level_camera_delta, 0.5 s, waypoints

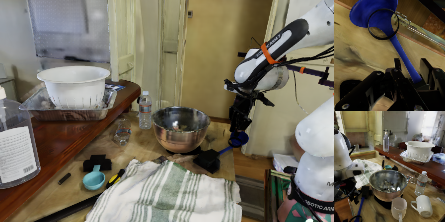R 309 432 816, -9 100 2, 22 4 -97, 31. Camera 539, 2 39 92, 100 -5 0

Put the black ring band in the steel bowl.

R526531517498512492488
